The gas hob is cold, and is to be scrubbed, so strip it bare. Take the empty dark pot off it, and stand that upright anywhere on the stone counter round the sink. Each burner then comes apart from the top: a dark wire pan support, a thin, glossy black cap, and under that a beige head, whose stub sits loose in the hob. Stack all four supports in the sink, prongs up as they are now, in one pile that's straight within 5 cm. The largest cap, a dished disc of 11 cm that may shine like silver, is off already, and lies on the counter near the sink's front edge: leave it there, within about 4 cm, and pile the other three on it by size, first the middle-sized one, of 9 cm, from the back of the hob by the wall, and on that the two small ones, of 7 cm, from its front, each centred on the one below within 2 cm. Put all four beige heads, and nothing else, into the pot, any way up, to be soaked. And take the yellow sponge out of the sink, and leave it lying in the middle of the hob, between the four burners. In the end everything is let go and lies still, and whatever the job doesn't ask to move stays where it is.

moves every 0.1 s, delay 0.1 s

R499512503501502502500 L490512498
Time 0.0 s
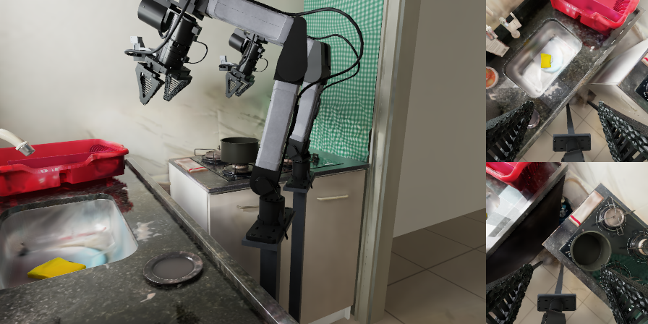C514 R494513563457589517535499594094 L451512450456588518535498594094

R499524505502505504500 L481524496499499499500
R500542508502509506500 L467543493499499497500
R503551509503512509500 L458556491498499496500
R504558510503514509500 L454566489498499495500
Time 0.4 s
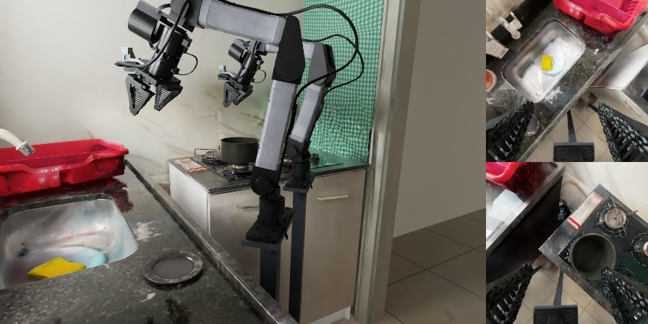C514 R491524565453586521538499592094 L442520449455588517533499594094

R504561510503515509500 L455568489498500494500
R503551508502514507500 L456566489498500495500
R504541505501512506500 L455565489498500495500
R503520503501509504500 L455565489498500495500
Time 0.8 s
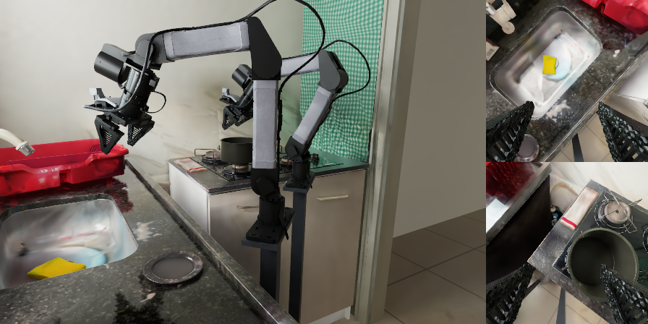C514 R491544569448580531550499587094 L425543445458590515531499595094

R503506500500505503500 L454566488498500495500
R500496500501503503500 L456567487498500496500
R499495500501502503500 L454564487498499497500
R500496500 L455561486498499499500
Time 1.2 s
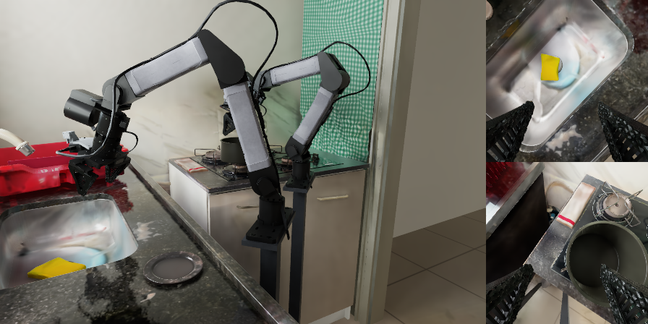C514 R492549569449580533554500584094 L409572442466593513529498596094

R499496500 L456560485497499500500
R499496500 L466552486
R499498500 L474543487498499500500
L482521490
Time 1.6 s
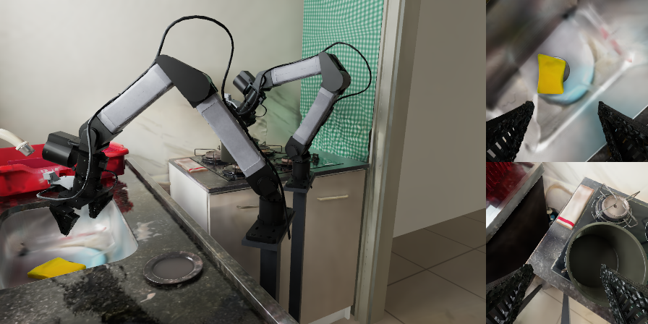C514 R492548569448578534555500583094 L400591440468594512528497596094

L484503493498500503500
L486494495498501504500
L487492495498501505500
L490495496499501504500
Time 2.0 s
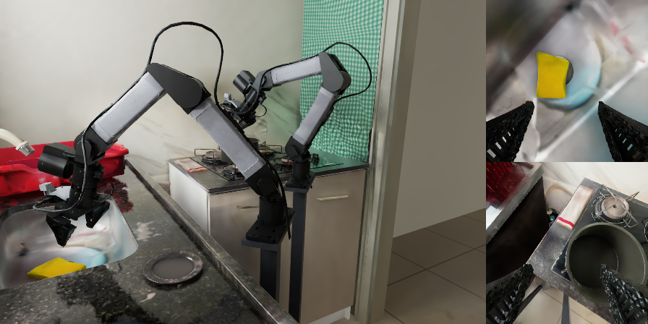C514 R492548569448578534555500583094 L399595438469594511528498596094

L491495496499500503500
L493496496
L494497497
L498501498
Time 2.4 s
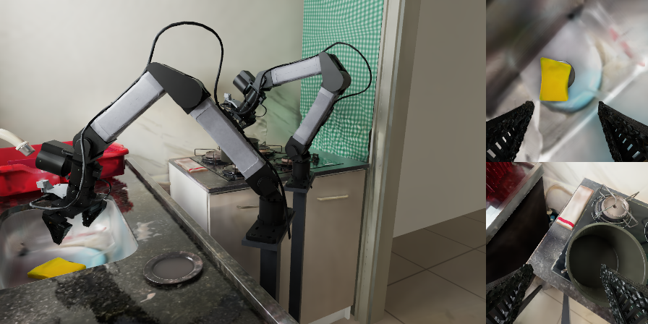C514 R492548569448578534555500583094 L396594438466594511528499596094

L500502499
L501502500
hold
hold
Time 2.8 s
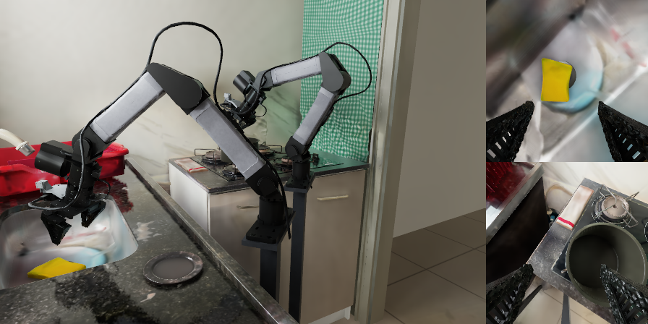C514 R492548569448578534555500583094 L396594437466594511528499596094

hold
R494509503500499500468 L494510497500501500500
R487517508500499500468 L488520493
R486526508499499498463 L483531489500503500500
R489533506498499496477 L483536488500503499500
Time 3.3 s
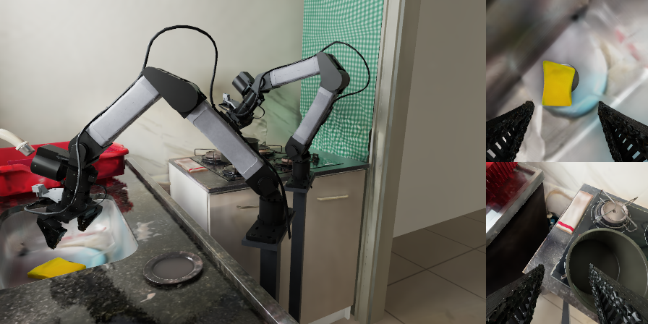C514 R488550572446576536555500583051 L393599435466594510528500596094

R494530503498499497490 L484532490500504500500
R497527501498499497500 L486528494501504501500
R500525499499499497500 L490521498501503501500
R500525499 L494517501502503501500
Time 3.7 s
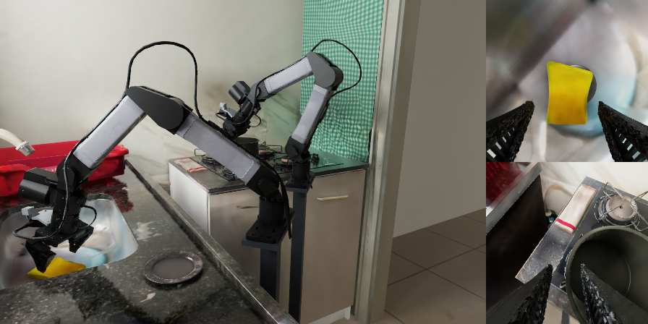C514 R486558573446577535555500583041 L388611431467594509530501595094

R501519498499499498500 L497516504502502501500
R501513499498499497500 L498516504
R501507500 L500511505
R500505500 L501507504
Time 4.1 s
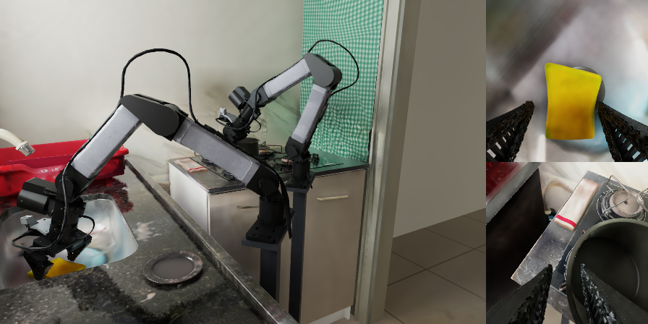C514 R487562573447577535555500584041 L387615431466594509531502595094

R500504500 L501503504
R500504500 L500501504
R500503500 L500501503
L500500503
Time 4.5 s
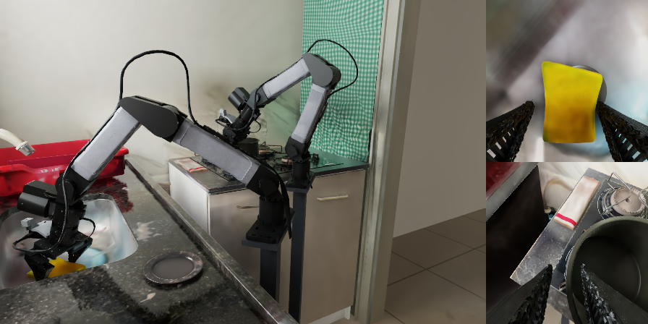C514 R487563573448578534555500584041 L388616431467594510531501595094

L500501503
L500501503
R499498500 L500501503
R498498501
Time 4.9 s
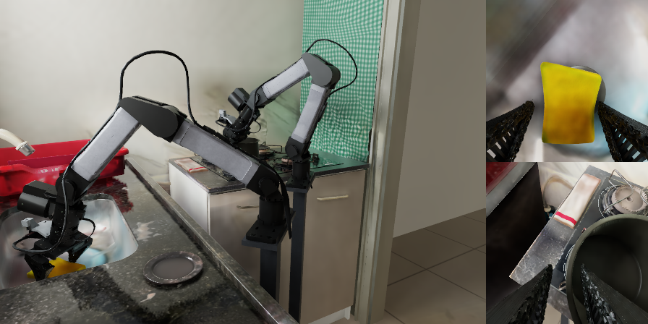C514 R487564572448579534555500584041 L388616431467594511532501595094

R498498501
R498497501
R498496501
R498497500
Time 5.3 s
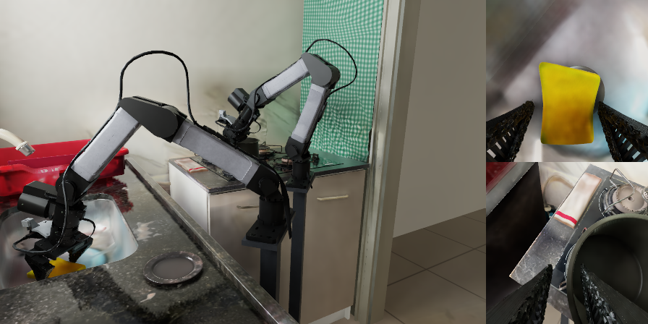C514 R487564572448579534554500584041 L388616432467594511532500595094

hold
hold
hold
R500499501500501501460 L500500500500500500461
R500499501500501501460 L500499500500500500461
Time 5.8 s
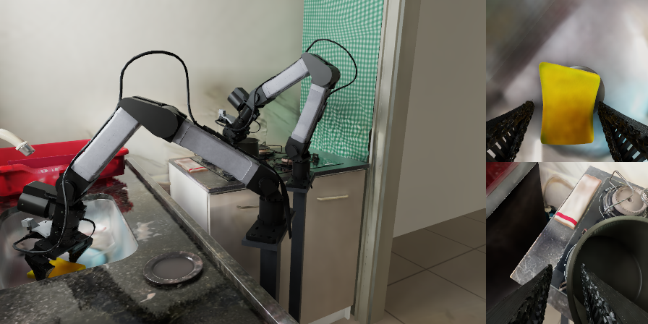C514 R487563573448579534554500584016 L388616432467594511532500595074

R500499500500500501485 L500500500500500500482
R500499500501500500493 L500499500500500500486
R501500501501500500493 L500499500500500500486
R501500501501501500493 L500499500500500500486
